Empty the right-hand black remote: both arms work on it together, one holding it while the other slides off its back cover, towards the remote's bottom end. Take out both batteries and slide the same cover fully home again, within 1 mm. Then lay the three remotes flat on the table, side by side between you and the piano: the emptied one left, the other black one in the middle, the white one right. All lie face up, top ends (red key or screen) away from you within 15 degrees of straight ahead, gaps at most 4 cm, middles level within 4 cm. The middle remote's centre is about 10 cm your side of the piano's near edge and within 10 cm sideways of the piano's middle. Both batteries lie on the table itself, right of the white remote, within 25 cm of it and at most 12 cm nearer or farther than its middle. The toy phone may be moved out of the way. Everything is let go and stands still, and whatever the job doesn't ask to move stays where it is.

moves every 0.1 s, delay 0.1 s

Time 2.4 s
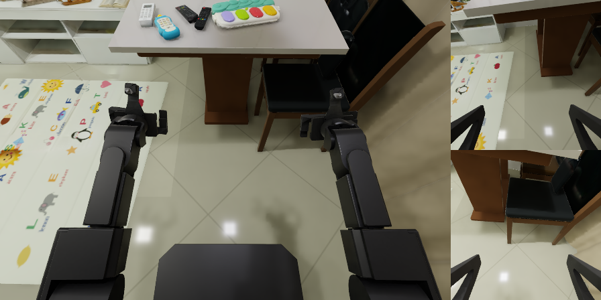C560 R575623348510554584599485498099e582607232 L442620350494551586599511501099e432608233

R501470502e492440498 L498470502e507439498
R501465502e492436498 L498466503e507435498
R501469502e492439498 L498470502e507438498
R501471503e492442498 L499472503e508441498
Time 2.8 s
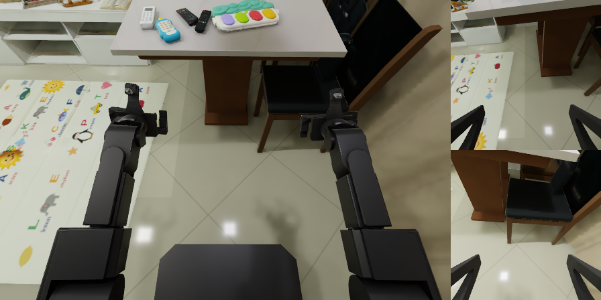C560 R575622350510554583599485498099e582606234 L441619352494551586599511501099e432606234

R500467502e492438498 L499469502e508437498
R500470502e492441498 L498470502e507440498
R500467502e492437498 L498467502e508436498
R500470502e492440498 L498470502e508439498
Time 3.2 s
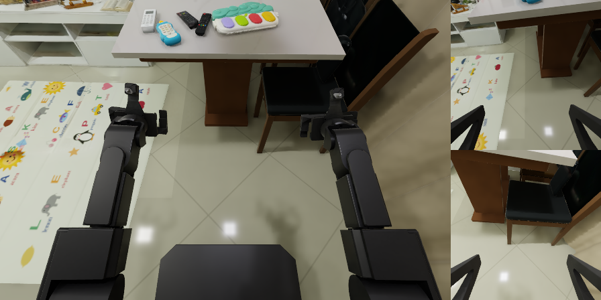C560 R578621351510554584599485498099e585606234 L444619352493551586599511501099e435606234

R500465502e492436498 L498466502e507435498
R500469502e492439498 L498470502e507438498
R500471503e492442498 L498472503e508442498
R500467502e492438498 L498469502e508437498
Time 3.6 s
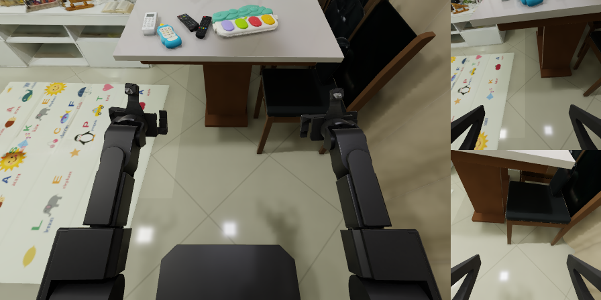C560 R576619348509554584599485499099e584603231 L443616349493551586599511501099e434603231

R501470502e492441498 L499471502e507440498
R500467502e492437498 L499467502e508436498
R501470502e492440498 L498470502e507439498
R500466502e492436498 L498466502e508435498
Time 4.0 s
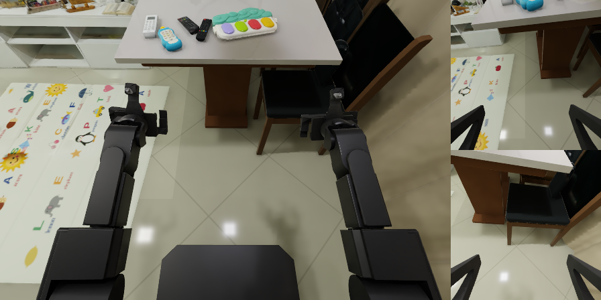C560 R577622350510554584599485498099e584607233 L444620352494551586599511500099e434607235

R501469502e492439498 L498470502e508438498
R500471502e492442498 L498472503e508441498
R500468502e492438498 L498469502e507437498
R501471502e492441498 L498471502e507440498
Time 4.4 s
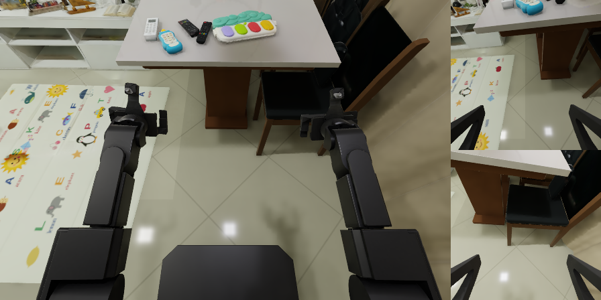C561 R576626346510554584599485498099e583610229 L443623348494551586599511500099e434611230

R500467502e492437498 L498467502e508436498
R501470502e492440498 L498470502e508440498
R500466502e492436498 L498466502e507435498
R501469502e492439498 L498470502e507438498
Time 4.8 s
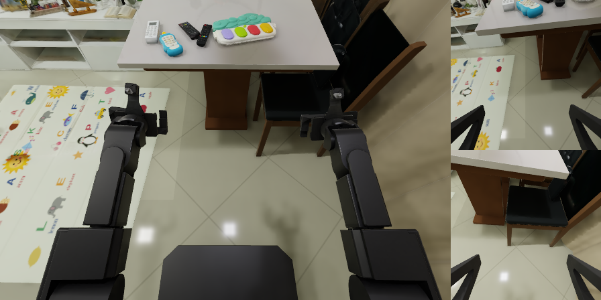C560 R580621348510554584599485498099e588606232 L447619349494551586599511501099e438606232

R500471502e492442498 L498472503e508441498
R501468502e492438498 L498469502e508437498
R501471502e492441498 L498471502e507440498
R501467502e492437498 L498467502e508437498
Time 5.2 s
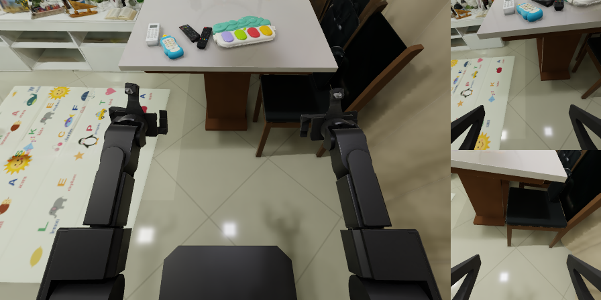C560 R576621350510554584599485498099e583606233 L442619351494551586599511501099e433606234

R501471502e492440498 L498471502e508440498
R501473502e492443498 L498473502e508443498
R501477502e492446498 L498477502e507446498
R500480501e492449498 L499480502e508449498
